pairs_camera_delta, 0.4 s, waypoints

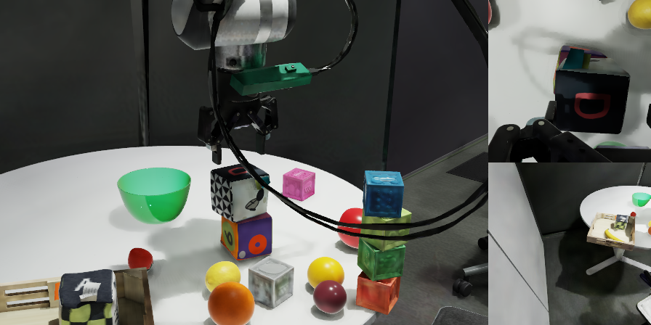R -8 -6 1083, 1 93 37, -84 20 -50, 88. Camera 568, 0 -93 -36

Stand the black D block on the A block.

position x=-4 y=+7 z=+15 rotation rx=-0.5 ry=-0.3 rz=+0.5 grip=+1
